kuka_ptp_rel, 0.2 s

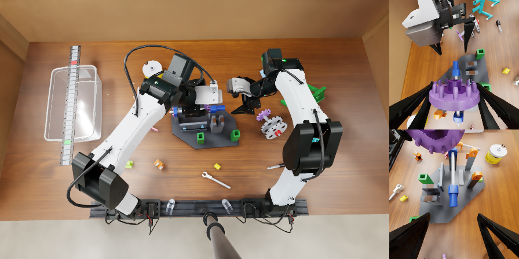R joints 1 113 95 -71 -39 -90, 372 -125 152, -3 64 -77, 100 4 0, 84. L joints -28 100 91 -51 23 58, 343 -18 219, 21 -58 -79, -97 -2 -24, 72. Camera 29 18 894, 30 0 -95, -1 -100 -1

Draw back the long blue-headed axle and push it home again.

R: PTP_REL {A1 0.11, A2 0.28, A3 -0.27, A4 0.31, A5 0.23, A6 -0.33}
L: PTP_REL {A1 0.00, A2 1.08, A3 1.19, A4 -0.67, A5 -1.24, A6 -0.25}
L: GRIP(31.3)
